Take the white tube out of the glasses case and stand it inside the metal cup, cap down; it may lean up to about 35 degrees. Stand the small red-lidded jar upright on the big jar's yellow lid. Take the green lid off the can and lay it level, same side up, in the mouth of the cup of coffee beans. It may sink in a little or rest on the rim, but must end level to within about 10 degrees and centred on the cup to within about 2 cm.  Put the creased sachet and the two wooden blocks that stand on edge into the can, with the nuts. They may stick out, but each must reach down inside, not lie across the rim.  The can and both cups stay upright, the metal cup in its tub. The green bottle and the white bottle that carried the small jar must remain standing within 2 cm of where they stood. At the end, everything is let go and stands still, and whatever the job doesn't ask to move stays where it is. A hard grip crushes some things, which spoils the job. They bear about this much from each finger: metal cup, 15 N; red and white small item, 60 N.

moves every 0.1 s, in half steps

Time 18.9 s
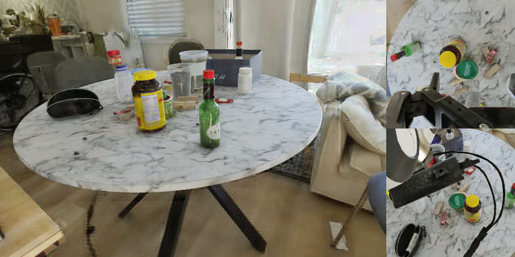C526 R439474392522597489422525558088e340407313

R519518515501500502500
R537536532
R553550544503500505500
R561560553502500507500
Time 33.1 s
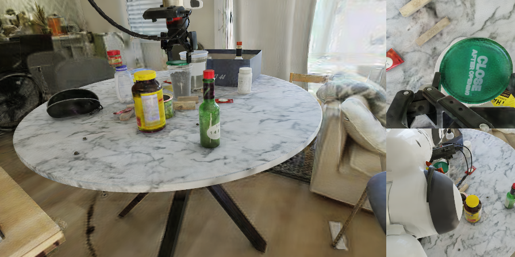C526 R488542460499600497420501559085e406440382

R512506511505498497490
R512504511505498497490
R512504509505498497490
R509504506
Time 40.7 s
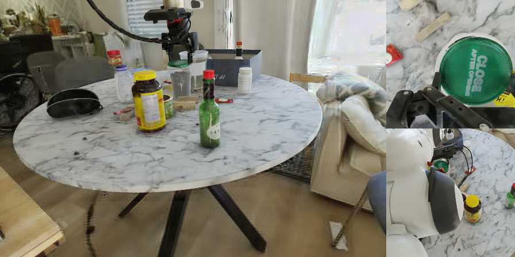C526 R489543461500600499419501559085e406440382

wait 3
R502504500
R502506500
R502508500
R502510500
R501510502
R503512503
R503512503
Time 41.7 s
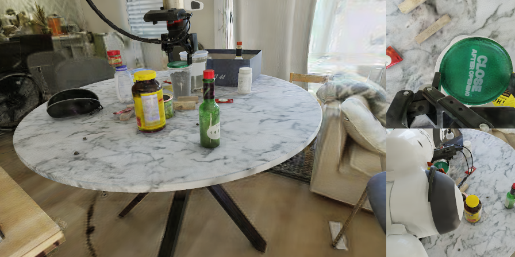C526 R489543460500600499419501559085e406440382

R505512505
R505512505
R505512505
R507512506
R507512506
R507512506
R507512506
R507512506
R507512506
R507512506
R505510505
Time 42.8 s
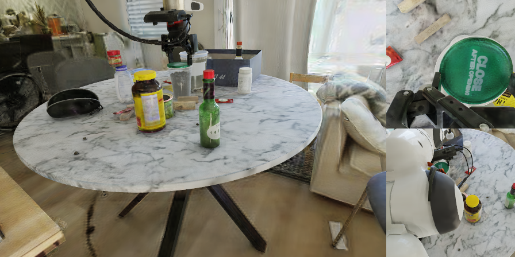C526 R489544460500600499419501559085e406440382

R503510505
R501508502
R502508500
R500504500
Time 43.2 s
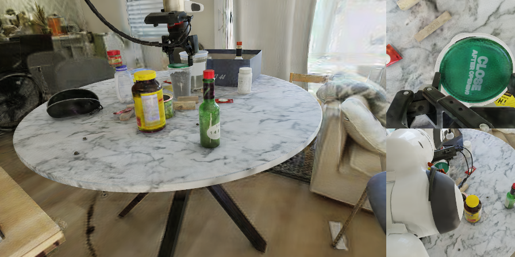C526 R489545461501600500419501559085e406441382

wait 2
R500500500
R500498500
R501498502
hold
R501500502
R501502502
hold
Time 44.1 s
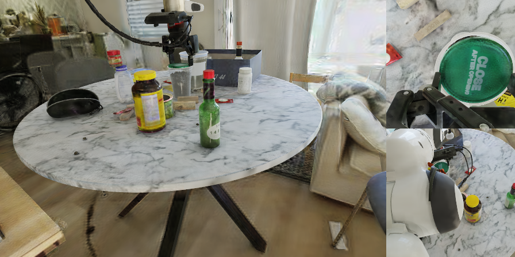C526 R490545461501600500419501559085e407441382

hold
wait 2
R500502500500502502514
hold
hold
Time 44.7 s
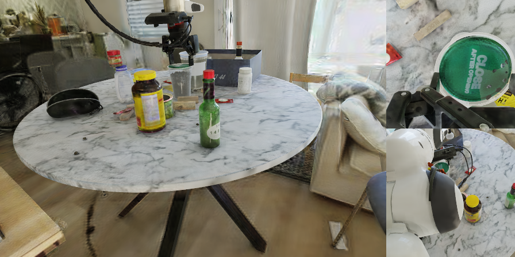C526 R490545461501600500419501559088e407441383

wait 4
R499498498
R499498498
R499498498
R499454498
R499408498
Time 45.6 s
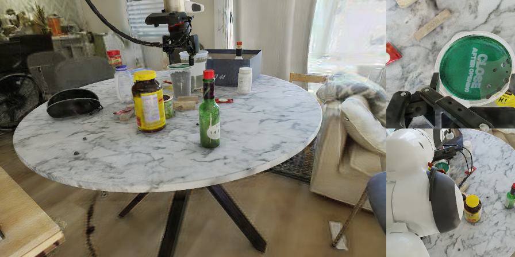C526 R490544462501600500419501559089e407441383

R497410497
R495420497
R490444491
R488460491
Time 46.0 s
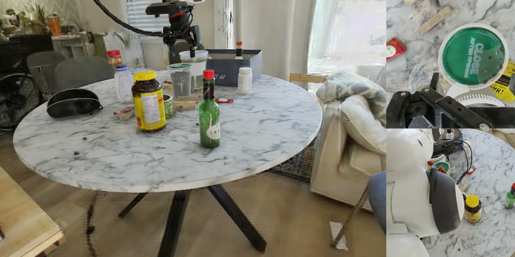C526 R491538463501600500419501559089e407440382

R486466488
R486466490
R488468491
R489474493
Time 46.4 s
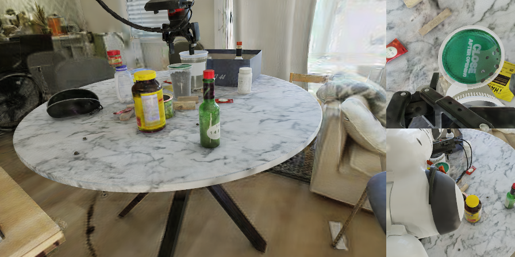C526 R491535462500600500419500559089e406439381

R491486494
R493498494
R495506497
R496508499
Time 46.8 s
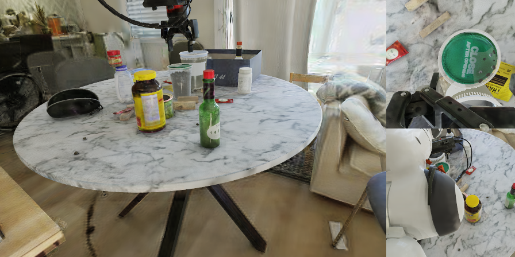C526 R489533461500600499419500559089e405438381

R500506502
R503502503
R505500503
R505498503
R505498503
R505500503
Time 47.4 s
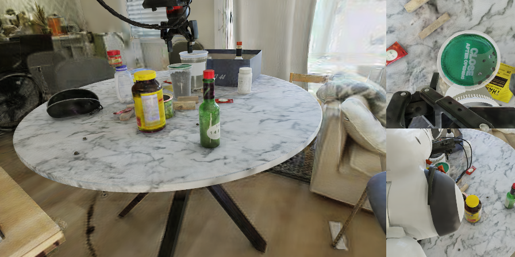C526 R489534461500600499419500559089e405438381

R503500503
hold
hold
hold
hold
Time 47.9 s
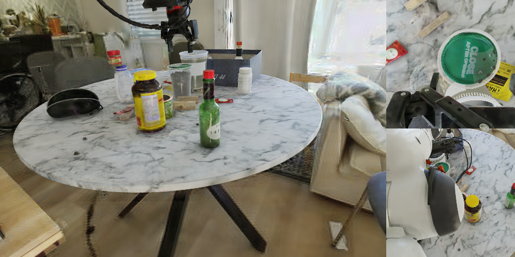C526 R490533461500600500419500559089e405437381

R497466481495514503460
R493432461492526506460
R504408443487538509460
R515396434486542513464
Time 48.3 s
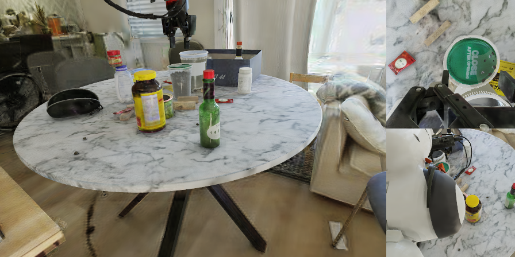C526 R490526456498600497428501569062e405435379

R536420433486544515474
R553450439487546517483
R562500452491546518493
R568542468491546518500
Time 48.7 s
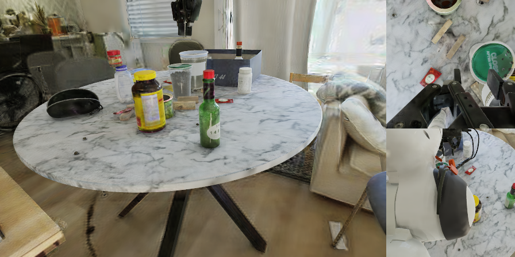C526 R496516445490599492446501584040e409438377

R560578484491546518500
R550596496493546519500
R536606505493546519500
R527606509496544517500
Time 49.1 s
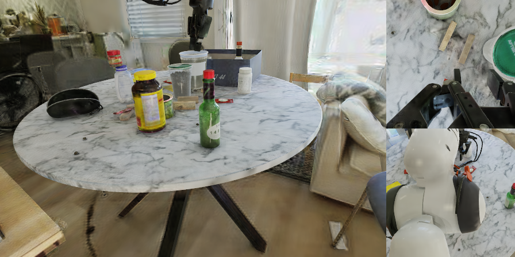C526 R502529441479597492468501595040e419454378

R518576511497532512500
R509574513499530512500e541650500
R501570513501530513500e532626496
R497566512499526512500
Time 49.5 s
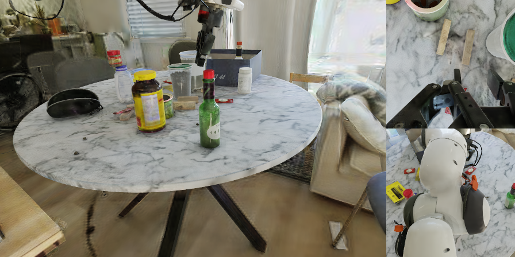C526 R505540440471596497487499599040e424470378

R490568514496516507500
R483564516494510507500
R483552516497508505500
R486540513497506505500
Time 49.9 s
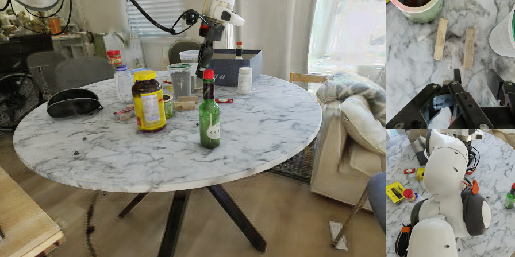C526 R504549440468595497494501600040e426477378

R488532514499504504500
R491526512501504504500
R493526513
R493526513503504505500
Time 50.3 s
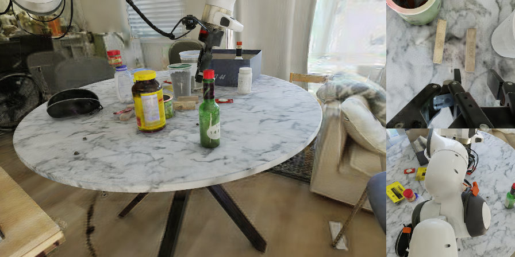C526 R503552440467594497497502600040e426479378

R495526513503504503500
R495524513
R497518514
R497514514
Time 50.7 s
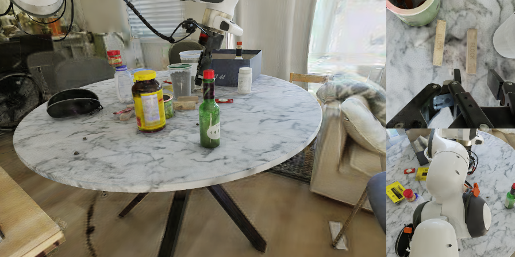C526 R503554440466594497498502600040e426480378

R498510514
R498508514
R498508514
R498510514
R499508512
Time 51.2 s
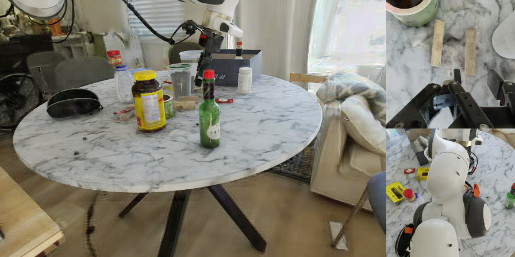C526 R503555441466594498499501600040e426481378

R499502510
R500496508
R499492504
R498492500
